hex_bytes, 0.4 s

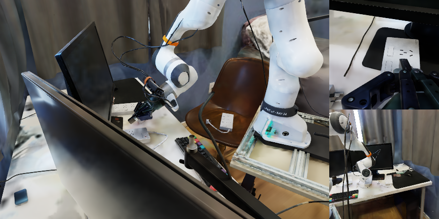R -143 482 719, -78 48 -39, -44 1 90, 0. Camera 588, 0 51 86, 100 0 0

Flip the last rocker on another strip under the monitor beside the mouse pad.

88F76EA787F67FA805FFD
